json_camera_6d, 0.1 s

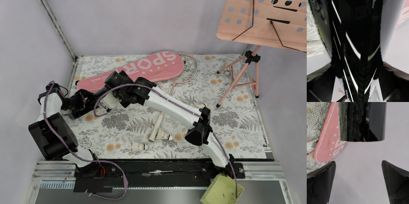R -120 -90 848, -34 -21 92, -60 -70 -38, 76. L -304 -3 961, 50 3 87, -35 -91 23, 66. Camera 955, -3 -51 -86
{"right": {"position": [-0.120, -0.090, 0.848], "rotation": [-0.724, 0.680, -0.113, -0.602, -0.704, -0.377], "gripper": 0.076}, "left": {"position": [-0.304, -0.003, 0.961], "rotation": [-0.794, 0.420, 0.441, -0.351, -0.907, 0.232], "gripper": 0.066}}

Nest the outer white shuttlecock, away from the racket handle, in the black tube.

{"right": {"position": [-0.090, -0.083, 0.818], "rotation": [-0.737, 0.658, -0.158, -0.583, -0.736, -0.343], "gripper": 0.076}, "left": {"position": [-0.304, -0.003, 0.961], "rotation": [-0.794, 0.419, 0.441, -0.351, -0.907, 0.232], "gripper": 0.025}}
